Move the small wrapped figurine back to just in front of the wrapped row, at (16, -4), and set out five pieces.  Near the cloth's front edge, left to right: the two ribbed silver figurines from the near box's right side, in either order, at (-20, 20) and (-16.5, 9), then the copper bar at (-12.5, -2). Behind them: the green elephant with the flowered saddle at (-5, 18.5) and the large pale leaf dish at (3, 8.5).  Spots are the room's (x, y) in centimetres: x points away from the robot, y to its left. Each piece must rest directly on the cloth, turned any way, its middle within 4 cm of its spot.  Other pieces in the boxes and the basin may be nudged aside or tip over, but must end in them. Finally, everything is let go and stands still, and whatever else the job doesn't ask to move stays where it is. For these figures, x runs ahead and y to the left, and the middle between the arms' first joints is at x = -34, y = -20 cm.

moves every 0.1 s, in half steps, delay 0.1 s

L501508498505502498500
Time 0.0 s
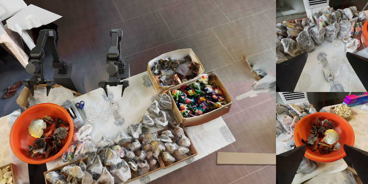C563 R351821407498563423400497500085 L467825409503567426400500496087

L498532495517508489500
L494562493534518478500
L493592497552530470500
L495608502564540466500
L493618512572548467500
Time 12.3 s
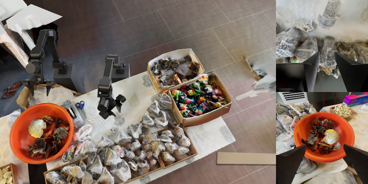C563 R351821407498563423400497500085 L474843390533590470565502576034

L554426640486464510500
L548440640486464508500
L536456631486466508500
L526470619487470506500
L519482599490476505500
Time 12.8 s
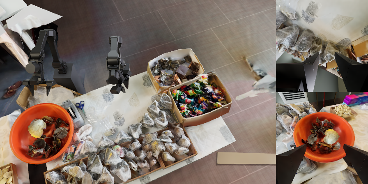C563 R351821407498563423400497500085 L486826424536588470538516591034

L511490574492482504500
L507496545497490503500
L502500518
L500500504
hold
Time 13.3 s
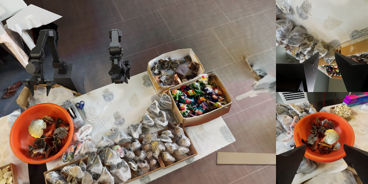C563 R351821407498563423400497500085 L489824437538588470527521594034

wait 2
L505500498499496502500
L516502491498484506500
L533506485496468511500
L553510477494454517500
L572516474490440522500
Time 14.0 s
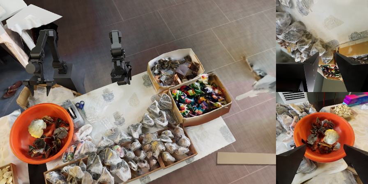C563 R351821407498563423400497500085 L493825435538589474512523597034

L593522475488426526500
L614528481486416527500
L629536491485410529500
L645544507482404530500
L654552523481400529500
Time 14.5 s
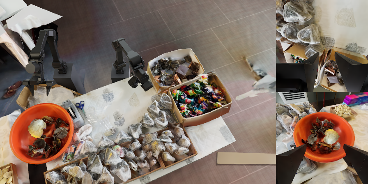C563 R351821407498563423400497500085 L520833432530594488443529577034

L659556543479398528500
L657562561479398526500
L650562578480402525500
L635564589481408523500
L617560597482416519500
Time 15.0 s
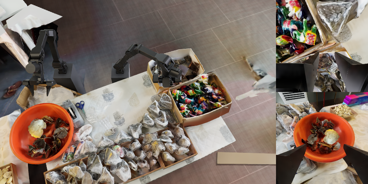C563 R351821407498563423400497500085 L558848447517598492401517499034

L595556595483426517500
L574546583486440514500
L553534563490456509500
L531520537494474504500
L510508512497490503500
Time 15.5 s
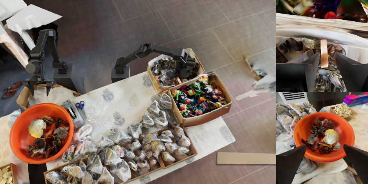C563 R351821407498563423400497500085 L577861467510599488415502447034

hold
hold
hold
hold
L501512498
L501524498
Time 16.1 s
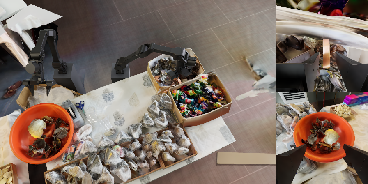C563 R351821407498563423400497500085 L578862468510599487417501445034

L501532498
L501516496
L501516498
L501522498
L500530496
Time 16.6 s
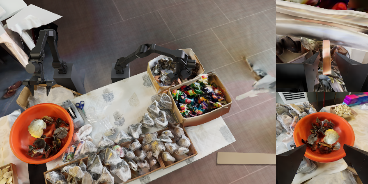C563 R351821407498563423400497500085 L578867467509599487416501445034

L501518498
L501508498
L503508499
L500508500501502498465
L499502502500500500465
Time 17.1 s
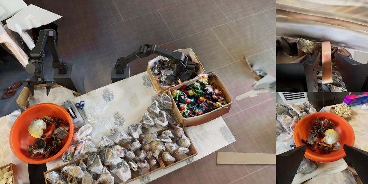C563 R351821407498563423400497500085 L578872467509599487416501445027

L500498500500500500480
L500498500500500500484
L500500500500500500484
L500500500500500500484
L500486500
L499474502
